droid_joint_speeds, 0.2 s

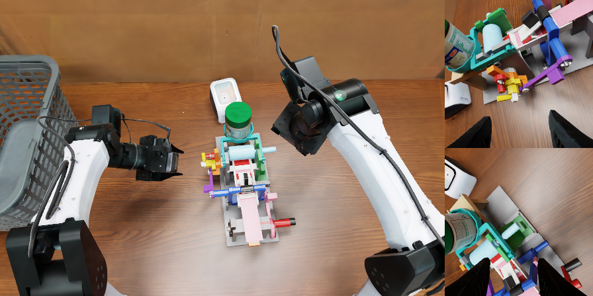R joints 21 104 111 -80 3 58, 380 -118 262, 34 6 -94, -58 -77 -26, 43. L joints 6 100 78 -61 53 107, 349 147 194, 15 -79 -60, -93 9 -36, 48. Camera 20 36 866, 48 0 -88, -2 -100 -1

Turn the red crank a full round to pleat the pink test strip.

[-0.27, -0.11, -0.45, 0.09, -0.44, 0.24, 0.57, 0.00, 0.00, 0.00, 0.00, 0.00, 0.00, 0.51]
